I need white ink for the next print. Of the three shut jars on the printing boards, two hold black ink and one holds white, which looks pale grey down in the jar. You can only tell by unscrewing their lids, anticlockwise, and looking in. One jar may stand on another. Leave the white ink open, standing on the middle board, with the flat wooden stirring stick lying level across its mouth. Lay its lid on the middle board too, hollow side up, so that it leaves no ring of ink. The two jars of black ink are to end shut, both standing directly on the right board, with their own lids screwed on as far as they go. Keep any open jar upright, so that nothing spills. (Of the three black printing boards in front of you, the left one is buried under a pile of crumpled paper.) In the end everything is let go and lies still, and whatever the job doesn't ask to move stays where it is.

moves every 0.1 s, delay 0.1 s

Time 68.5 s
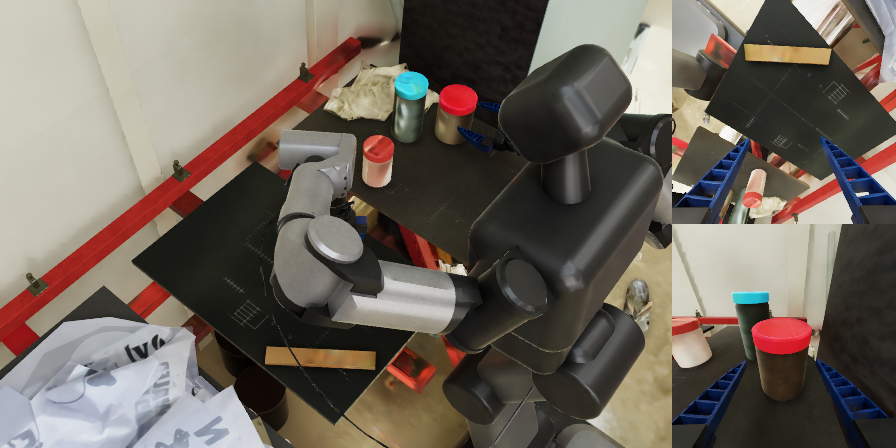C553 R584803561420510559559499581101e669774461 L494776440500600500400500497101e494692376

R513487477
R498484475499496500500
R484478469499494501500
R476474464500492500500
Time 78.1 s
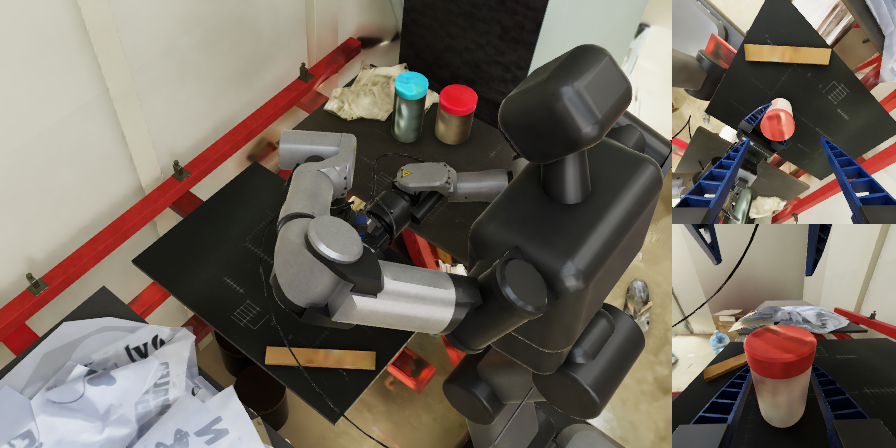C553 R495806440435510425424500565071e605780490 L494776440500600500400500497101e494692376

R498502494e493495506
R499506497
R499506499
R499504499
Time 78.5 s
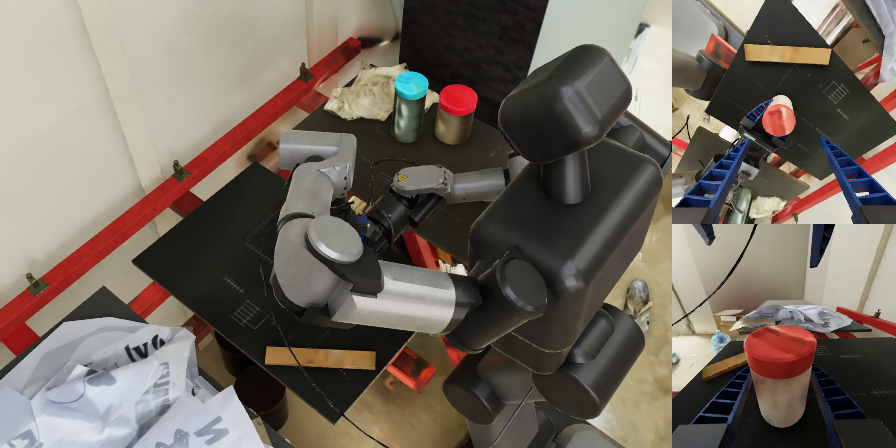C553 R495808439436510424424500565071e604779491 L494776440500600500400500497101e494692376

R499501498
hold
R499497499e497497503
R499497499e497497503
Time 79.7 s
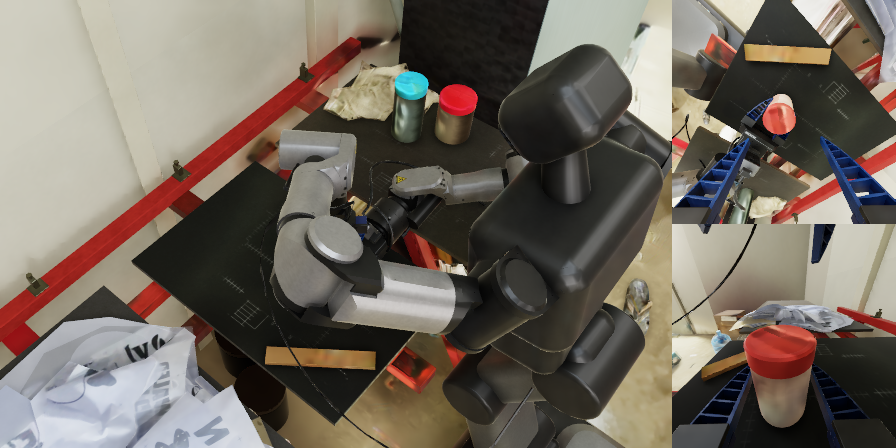C553 R494809439436510424424500565071e603779491 L494776440500600500400500497101e493693377

hold
L501508501500507500500e497505501
L504525502500522500500e492518505
L508539504500533500500e488528508
L510535503500527499500e490526507
L507517502500512499500e495514504
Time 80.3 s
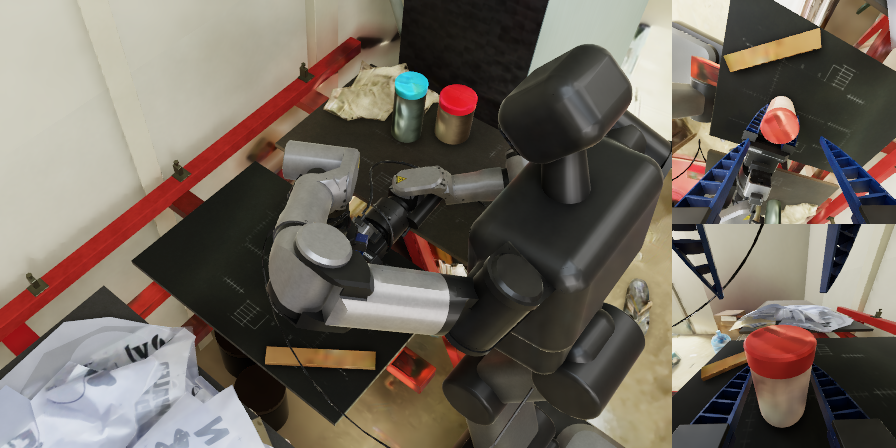C553 R494809439436510424424500565071e603779491 L495786441499600500404499528101e491699378

L503504501
hold
hold
hold
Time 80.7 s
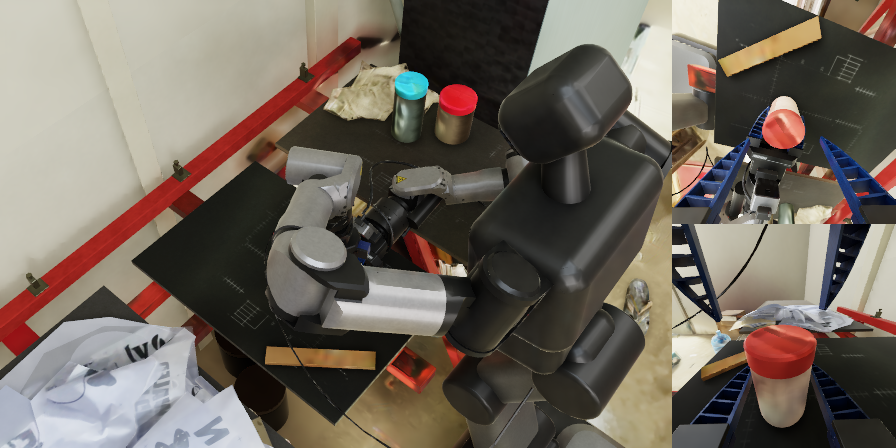C553 R494809439436510424424500565071e603779491 L496789441500600500406500534101e490702379

hold
L501506500
L502512501
L503514500
L502514499
L500515499
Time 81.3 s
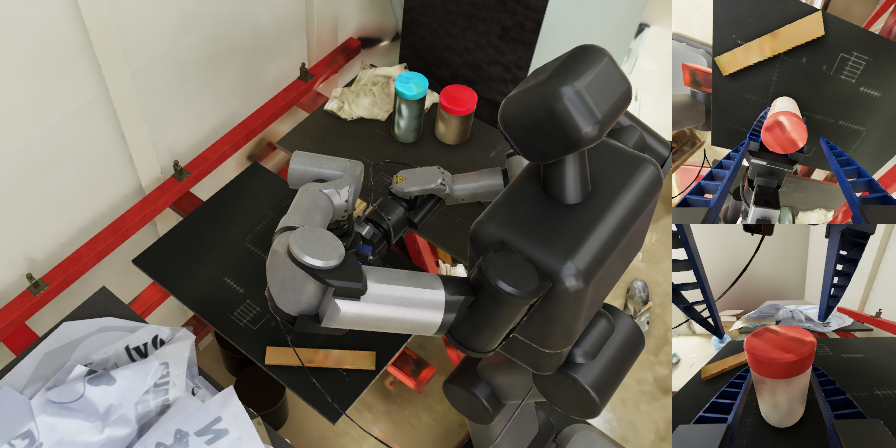C553 R494809439436510424424500565071e603779491 L497793442500600501406499534101e489703380

L500511499
L500510500e501499504
L500511501e501499505
L499509500
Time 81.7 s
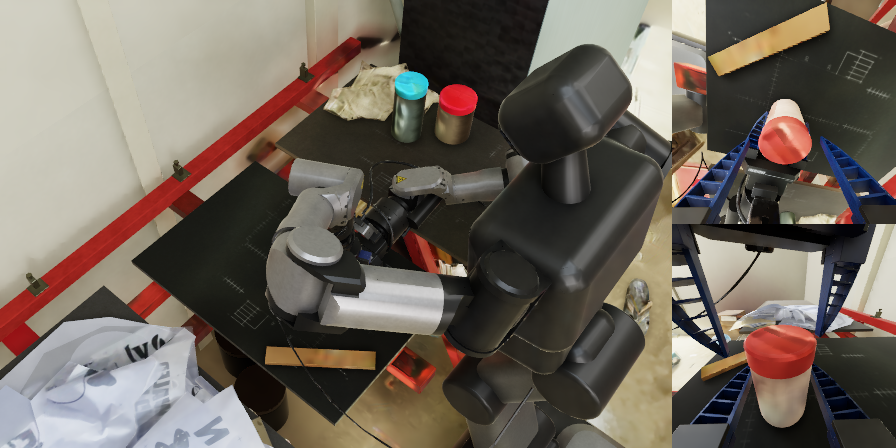C553 R494809439436510424424500565071e603779491 L497798442500600500406500534101e489704381

L499506500
L499504500
L500503499
L500502500500499500460
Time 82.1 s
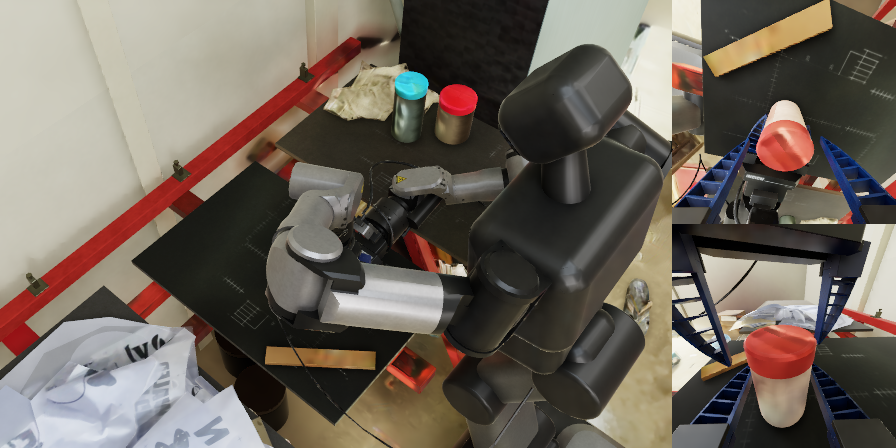C553 R494809439436510424424500565071e603779491 L497800442500600500406500534101e489705382

L500501500500499500460
L500500500500500500460
L500500500500500500460
L500500500500500500460
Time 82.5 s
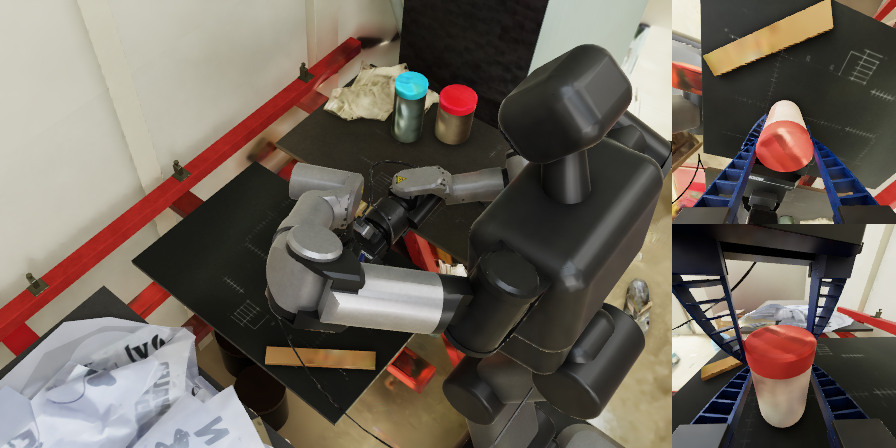C553 R494809439436510424424500565071e603779491 L497800442500600500406499534073e489705382

L500500500500500500460
L500500500500492500490
L499499500500483500490
L499499500500465500490
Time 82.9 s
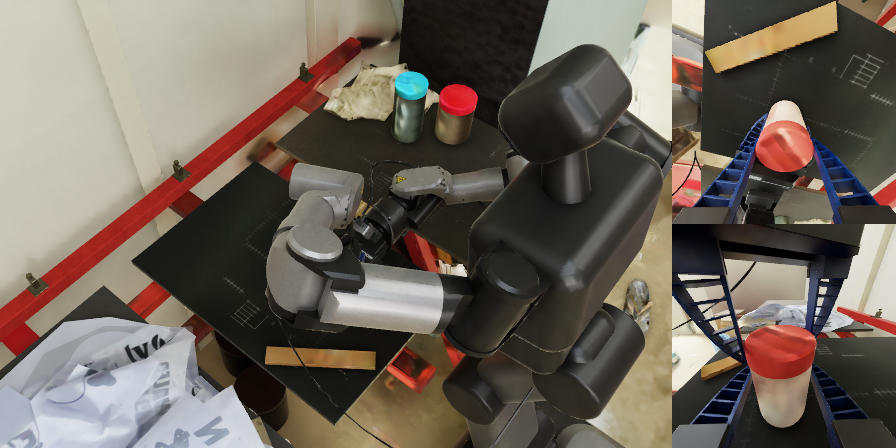C553 R494809439436510424424500565071e603779491 L497800442500600500403500526073e489705382

L500499500500450500490
L500499500500445500490
L500499500500445500490
L500499500500446500490
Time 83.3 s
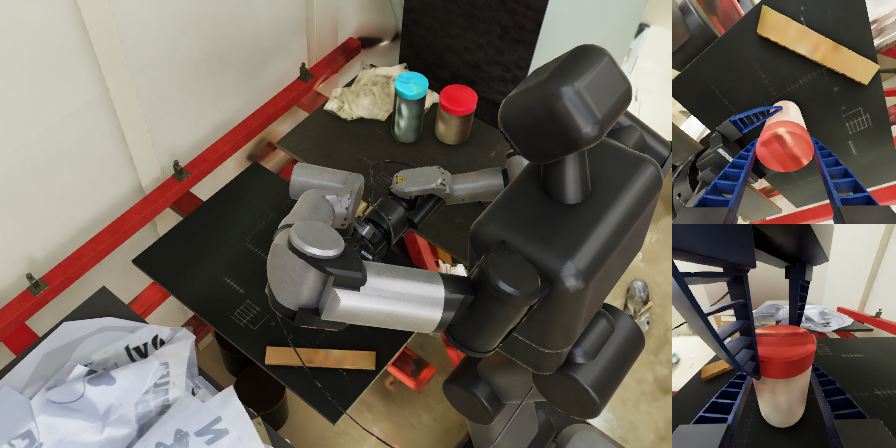C553 R494809439436510424424500565071e603779491 L497800442500600500411500455073e489703382

L501500500500446500490
L501490500500463500490
L501480500500481500490
L501460501500492500490
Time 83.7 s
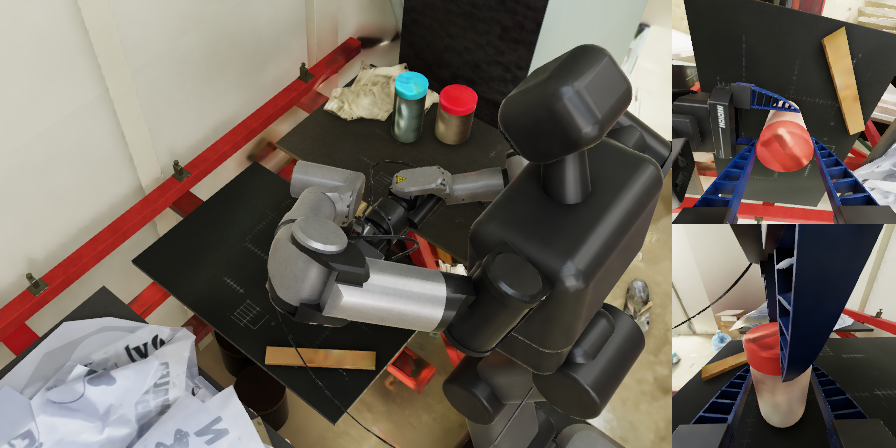C553 R494809439436510424423500564071e603779491 L497798442500600500456500410073e490701382

L501445501
L498461504
L498486504
hold
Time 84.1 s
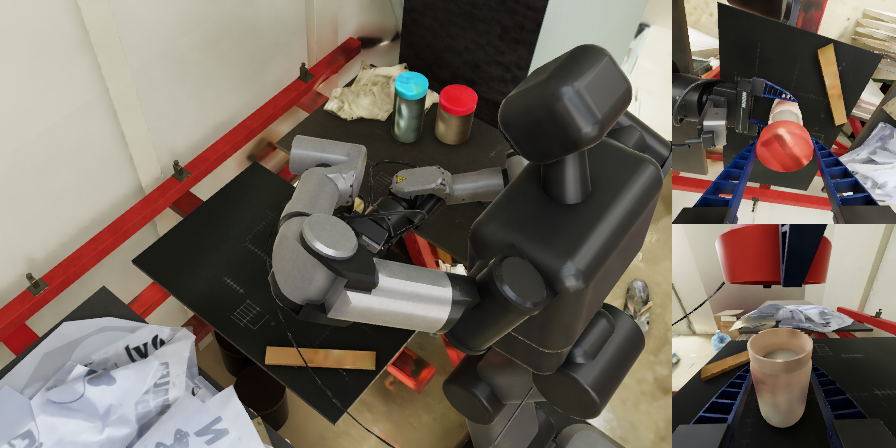C553 R494809439436510424424500565071e603779491 L497783442500600500459500409073e492695379

hold
R500501500500499500531
R500501500500499500531
R500500500500500500527
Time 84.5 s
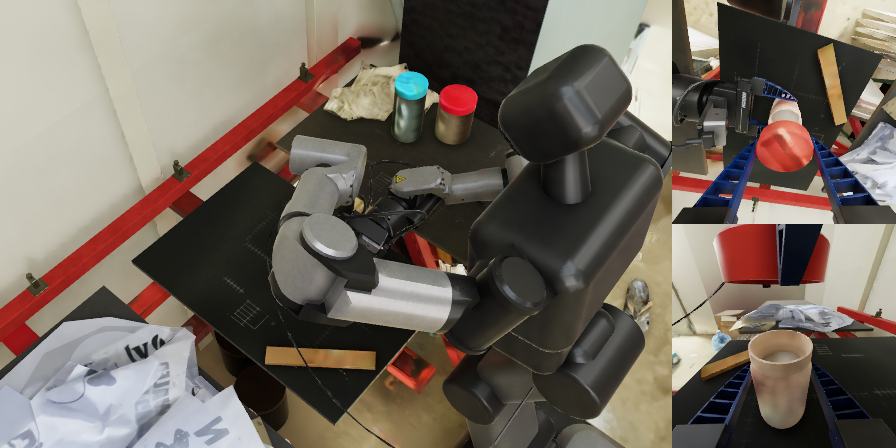C553 R494808439436509424423500564084e603779491 L497783442500600500459500409073e492695379

R502503500501500500508
R502503500
R501503500
R501503500
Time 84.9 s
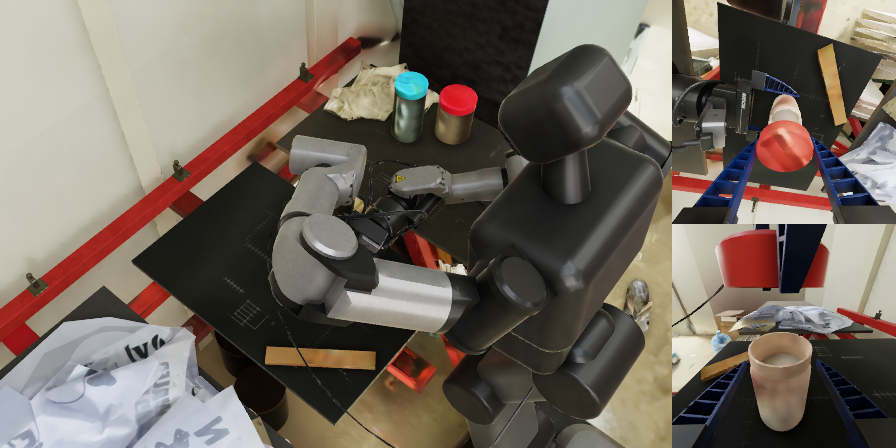C553 R494808439436509424423500564101e603779491 L497783442500600500460500409073e492695379

R509496510
R517490519
R523480530499500499500
R525471534497500499500
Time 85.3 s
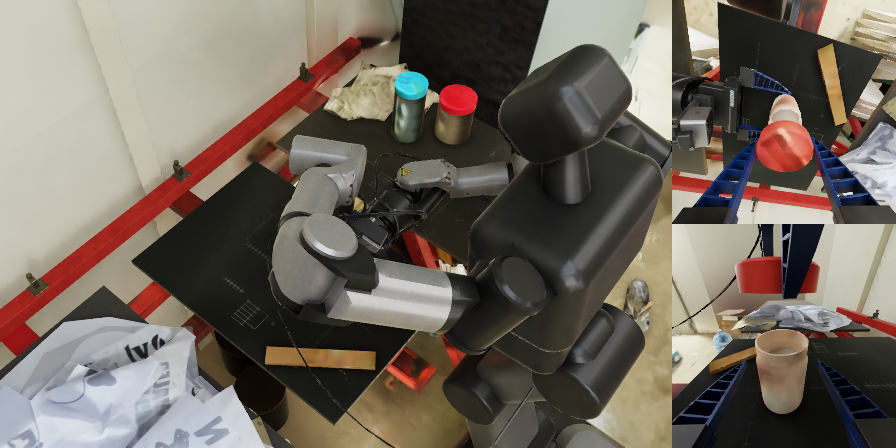C553 R499806444436510423423501564101e607778495 L497783442500600500460500409073e492695379

R516469532492501496500
R507471527487501492500
R501473522486501490500
R498474522486501491500
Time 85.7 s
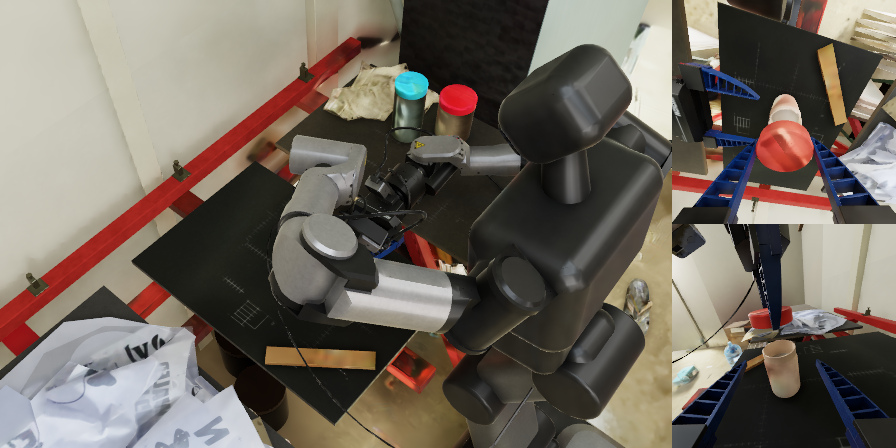C553 R504793456436504423425520563101e613775503 L497783442500600500460500409073e492695379

R498475520485501491500
R497476521485501490500
R497476521485501490500
R497475521486502491500
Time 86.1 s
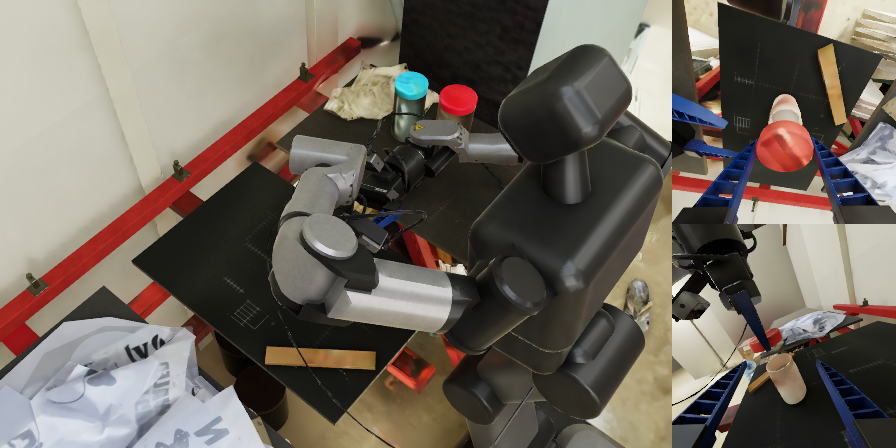C553 R504783464436496423430544556101e613772506 L497783442500600500460500409073e492695379

R498475520486502491500
R498475519485501491500
R498484511476498477500
R499495505467496464500
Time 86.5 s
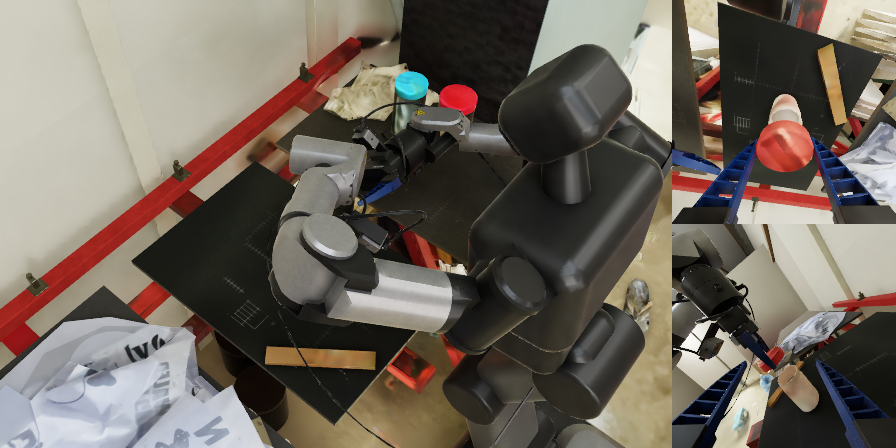C553 R503775470434490426440566545101e613770509 L497783442500600500460500409073e492695379

R500501501465494460500e496496502
R500502500465494460500e496498501
R499499500464494460500
R499500500464494460500
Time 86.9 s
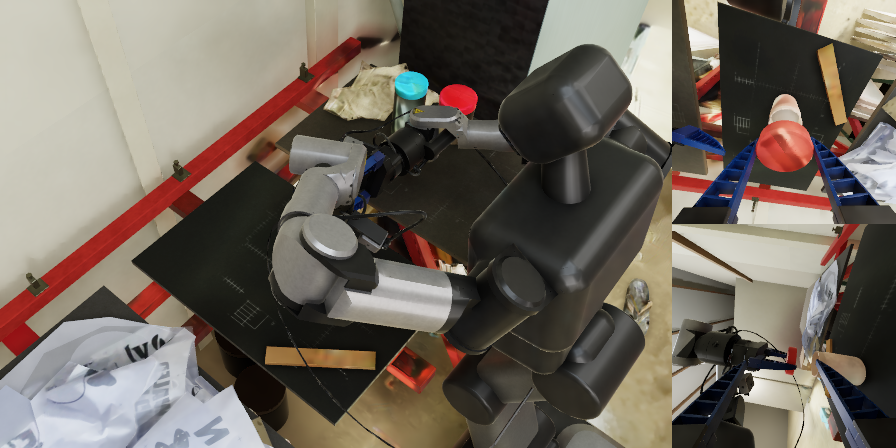C553 R503774471434489426489599495101e612768510 L497783442500600500460500409073e492695379

R499502501465494460500
R499502500465494459500
R499502500465494459500
R500501499465494460500
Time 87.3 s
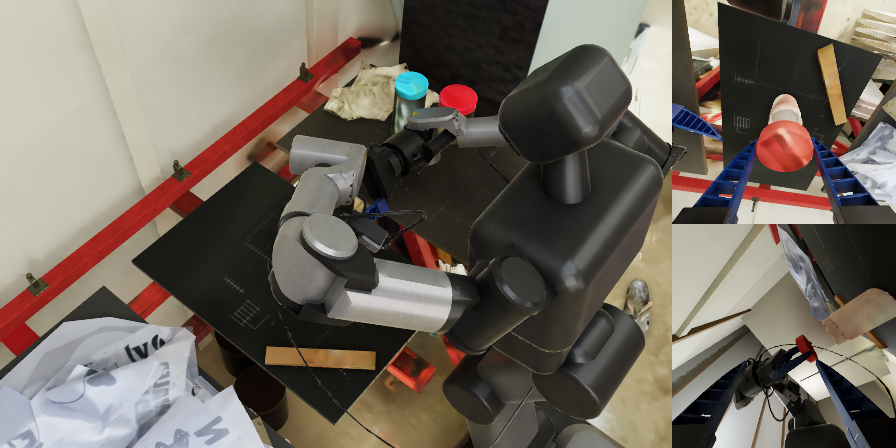C553 R503775471434489426547571447101e611765513 L497783442500600500460500409073e492695379

R500501499481496477500
R500501499496499494500e501502499
Re502504497
R500497500
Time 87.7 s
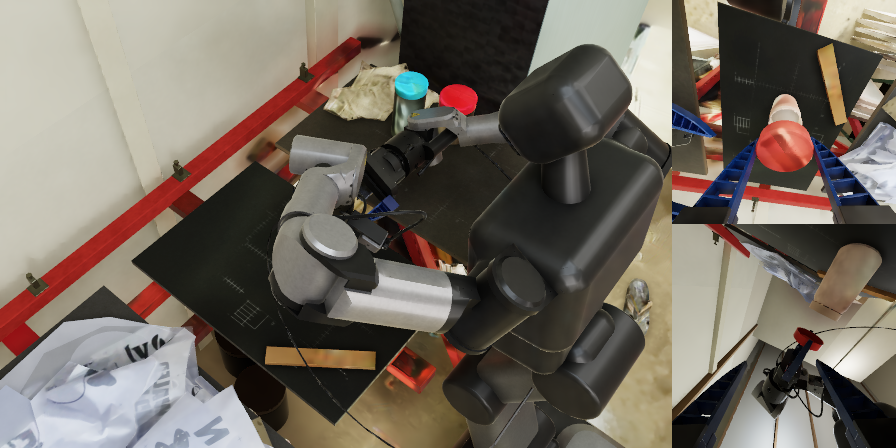C553 R503775471434490426565542436101e611763514 L497783442500600500460500409073e492695379

R500498500
hold
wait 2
L498500506505501501490e499502494
L493499520515502504490e497507482
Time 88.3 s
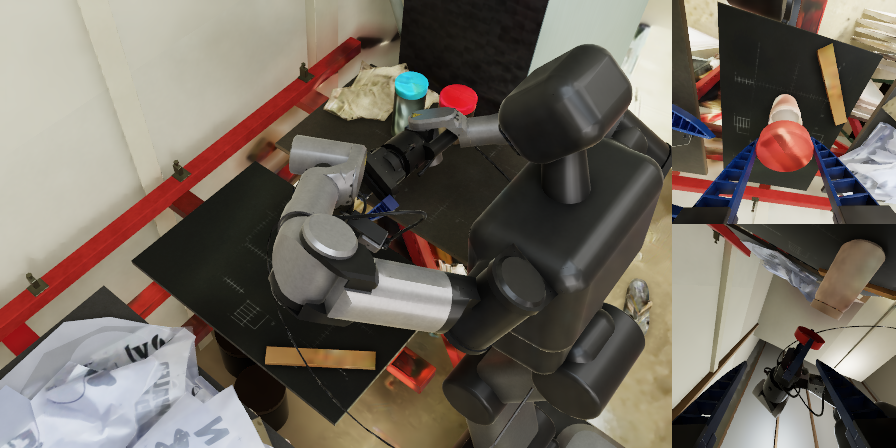C553 R503775471434490426565542436101e612764514 L497782443499600502459502409073e492696377

L490495534525503506490e496512471
L492486540530504507490e498514465
L496479535529505507490e500512466
L500483522520504505490e502508476
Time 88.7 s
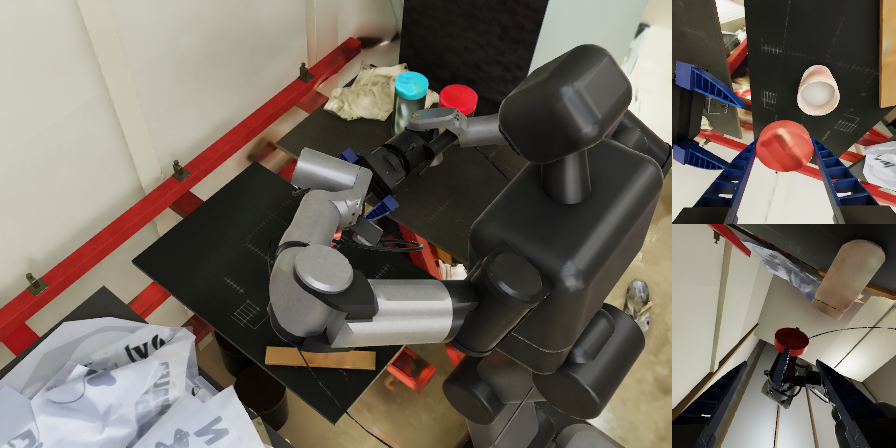C553 R503775471434490426565542436101e612764514 L493778457491593536454529416073e492699368

L501493507508502501490e501503490
hold
hold
hold
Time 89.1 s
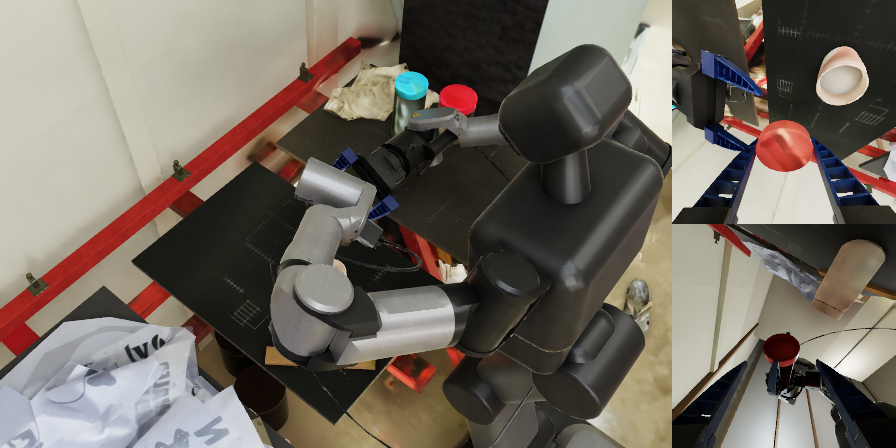C553 R503775471434490426565542436101e611764514 L493774461490587548451537421073e492700363

hold
R490497488
R483495480
R486494480
R488497484
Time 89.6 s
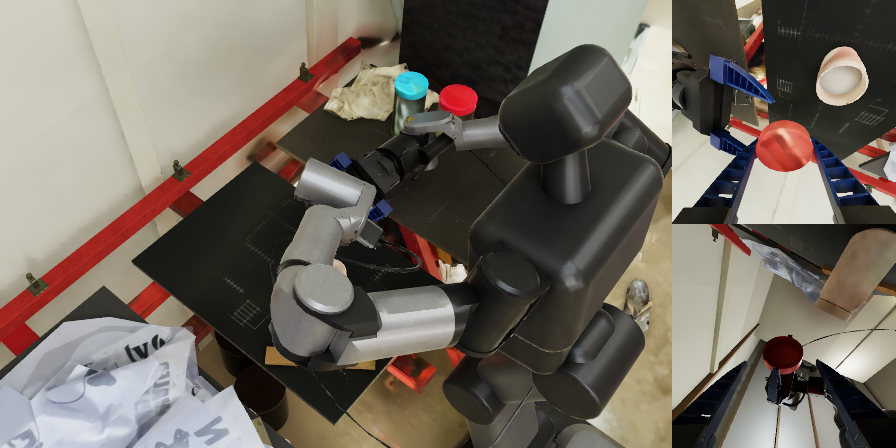C553 R498773466433489426564541436101e608765512 L493775460490587548451537421073e492700363

R488499486
R490499486
R492500490
R493500491
